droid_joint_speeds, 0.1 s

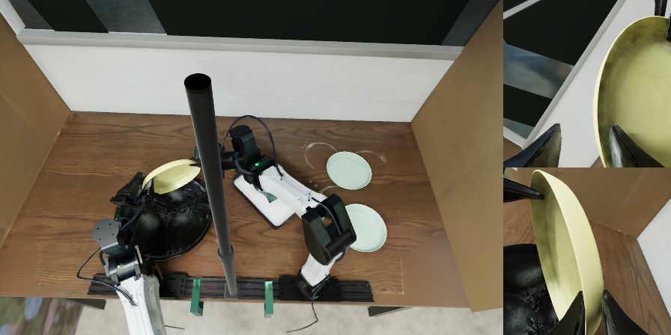R joints 36 94 71 1 -45 -42, 307 125 281, 10 96 -27, 91 2 42, 14. L joints 25 12 17 4 36 52, 229 248 307, 97 -19 14, 1 -55 -84, 37. Camera -168 -39 987, 55 -1 -84, 2 -100 3

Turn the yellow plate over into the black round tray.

[0.00, -0.01, 0.00, -0.01, 0.00, 0.00, 1.00, -0.11, -0.07, 0.00, -0.12, -0.13, 0.02, 0.69]
